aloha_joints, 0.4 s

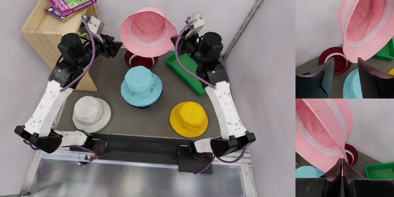R joints 20 78 96 -18 -15 -1, 385 -122 481, 82 58 0, 58 -82 0, 1. L joints -24 72 92 -20 10 0, 349 120 484, 83 -56 0, -56 -83 0, 42. Camera -164 -47 958, 47 3 -88, 7 -100 0
[-0.427, 1.259, 1.614, -0.345, 0.178, 0.005, 0.49, 0.355, 1.361, 1.682, -0.312, -0.261, -0.012, 0.01]

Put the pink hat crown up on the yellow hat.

[-0.446, 1.364, 1.690, -0.322, 0.166, 0.013, 0.39, 0.355, 1.361, 1.682, -0.313, -0.261, -0.012, 0.00]
